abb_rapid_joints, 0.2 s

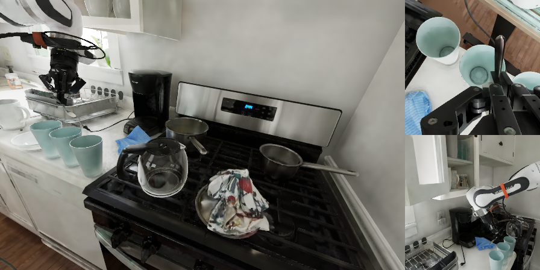R joints -44 0 64 -111 -11 82 -16, 407 98 227, -40 -34 -85, -63 78 -1, 8. Camera 149 -575 423, 81 40 -44, 49 -87 11
MoveAbsJ [-43.6,0.3,64.3,-111.3,-11.1,81.6,-15.8], vmax, fine, tool0;
g_MoveTo 8.2;

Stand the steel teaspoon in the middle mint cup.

MoveAbsJ [-42.1,9.8,62.6,-107.8,-15.8,70.2,-7.1], vmax, fine, tool0;
g_MoveTo 0.2;
